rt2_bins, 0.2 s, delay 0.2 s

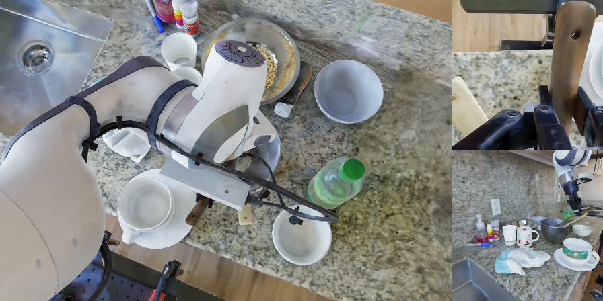R 365 -162 372, -44 1 -90, 2 100 0, 21. Camera 256 -247 1145, 26 10 -96, 36 -93 0

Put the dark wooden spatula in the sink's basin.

0 120 128 143 126 108 129 255
